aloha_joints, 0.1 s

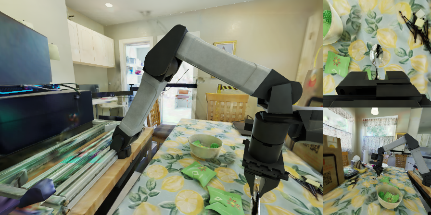R joints -13 121 92 -59 -18 -78, 393 -76 49, 10 29 -95, 91 -40 -2, 11. Camera 216 -388 316, -18 96 -19, 98 19 0
[-0.218, 2.104, 1.614, -1.038, -0.309, -1.363, 0.14]

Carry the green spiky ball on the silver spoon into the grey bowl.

[-0.232, 2.129, 1.586, -0.958, -0.362, -1.384, 0.00]
